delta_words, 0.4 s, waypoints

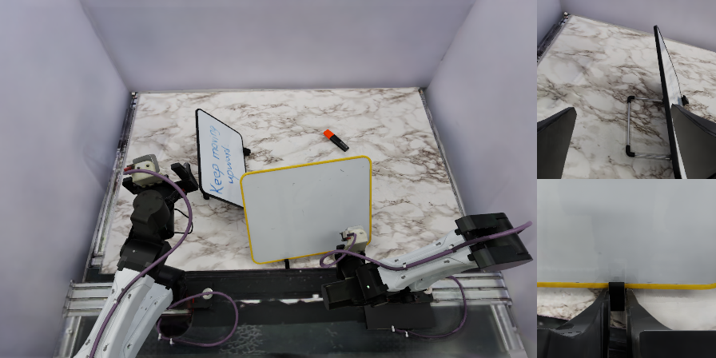R 207 925 280, -15 53 83, 98 -1 19, 12. L -253 711 431, -17 7 98, 96 -23 18, 89. Camera 956, 0 87 50, 100 0 0

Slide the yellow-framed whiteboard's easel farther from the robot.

R left 3 down 1 tipaway 0 close 12 L right 0
